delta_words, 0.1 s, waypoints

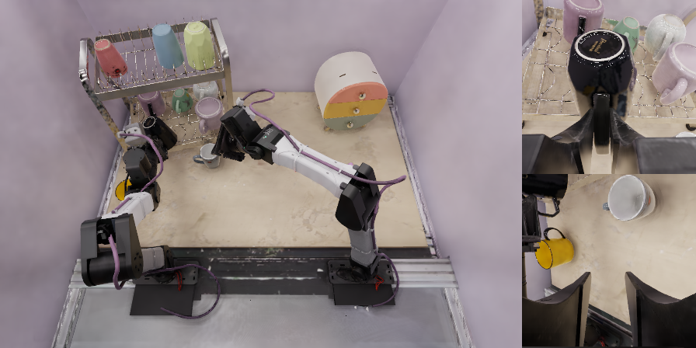R -122 744 492, -51 68 53, 82 56 7, 36. L -344 789 558, -16 15 98, 95 -24 19, 15. Camera 954, 1 87 49, 100 -1 0

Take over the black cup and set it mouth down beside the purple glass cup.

R left 20 down 30 away 40 tipaway 15 ccw 7 tipright 17 close 1 L left 20 up 30 away 50 tipaway 8 cw 1 tipleft 8 close 15
